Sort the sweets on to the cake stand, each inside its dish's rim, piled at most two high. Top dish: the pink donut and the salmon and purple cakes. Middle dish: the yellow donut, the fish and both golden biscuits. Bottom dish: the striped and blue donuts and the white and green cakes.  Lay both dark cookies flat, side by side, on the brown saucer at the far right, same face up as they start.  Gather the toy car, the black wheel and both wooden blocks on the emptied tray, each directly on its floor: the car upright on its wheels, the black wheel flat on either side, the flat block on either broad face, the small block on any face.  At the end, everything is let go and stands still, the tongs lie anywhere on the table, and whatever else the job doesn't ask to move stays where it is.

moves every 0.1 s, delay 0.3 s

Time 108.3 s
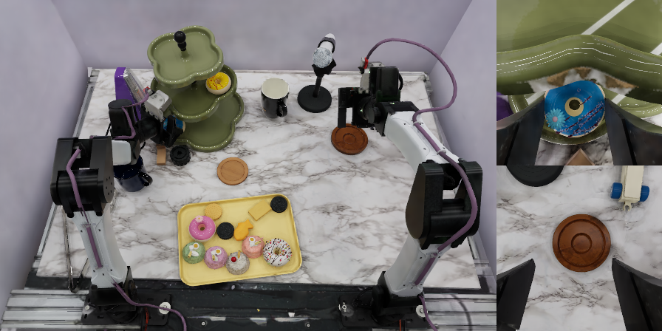C559 R573708412496570571600500506086 L446729423556537574580501439063

L500500500500501500517
L500500500500501500517
L500500499500501500516
hold
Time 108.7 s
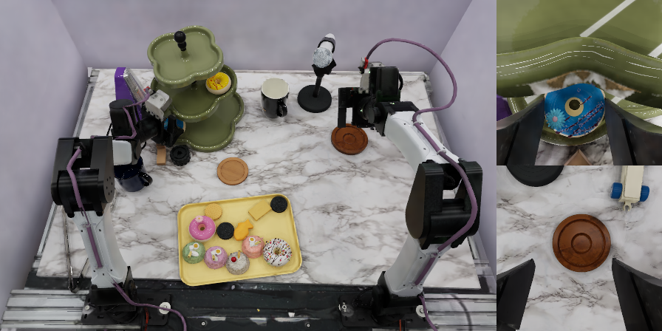C559 R573708412496570571600500506086 L446729423555537575580501440063

hold
hold
hold
hold
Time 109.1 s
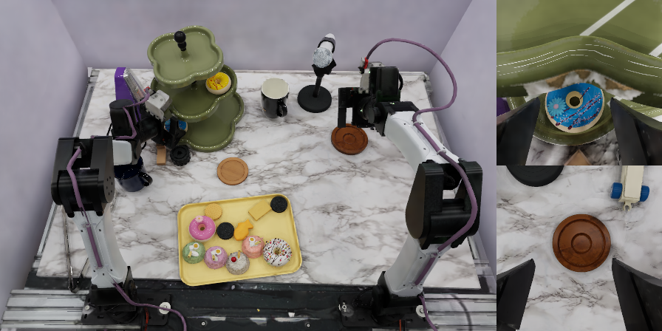C559 R573708412496570571600500506086 L446730423556537575580501440079

hold
hold
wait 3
L496493496
L492486491
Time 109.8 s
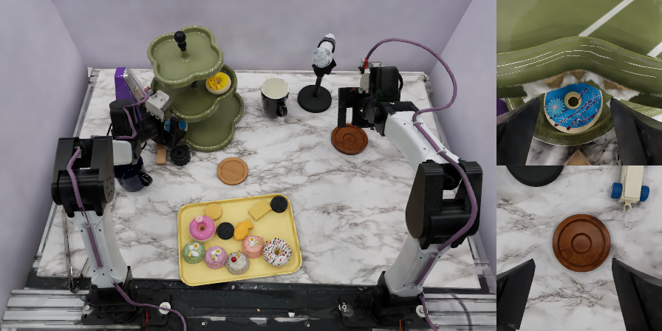C559 R573708412496570571600500506086 L446729423556537574580501439079

L485482481
L479478471
L476478466
L479483465
L494487468498503501500
L507491469497504501500
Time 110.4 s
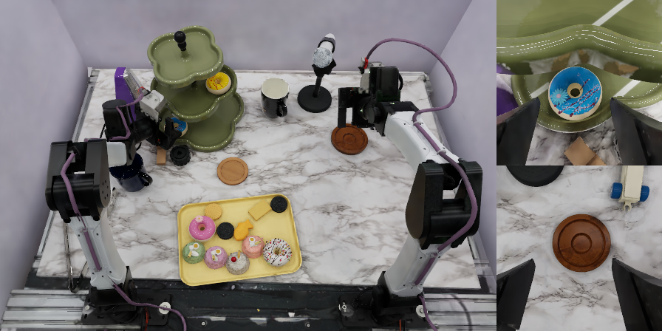C559 R573708412496570571600500506086 L441724418556536575580501440079

L522489467496507502500
L532486465496509502500
L535488466496509502500
L539490465496510501500
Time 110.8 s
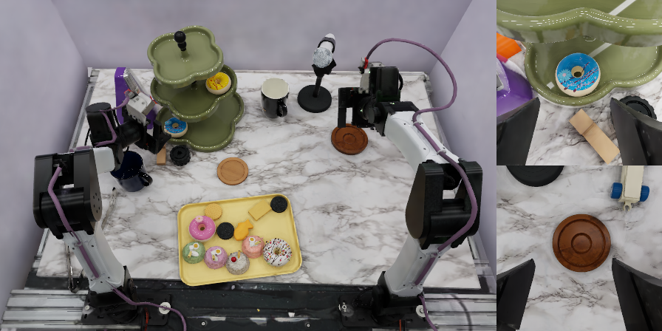C559 R573708412496570571600500506086 L438720413556536575580502440079

L538495463494510502500
L539498461493511502500
L531500467494509502500
L530501466494509502500
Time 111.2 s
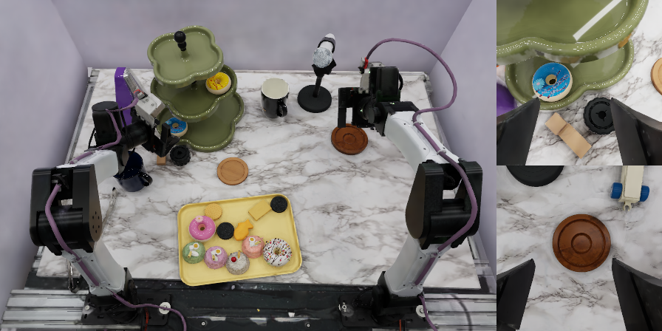C559 R573708412496570571600500506086 L447713406562537570574503433079

L530503464494509503500
L536503460493511503500
L529503466495509503500
L527503466495509503500
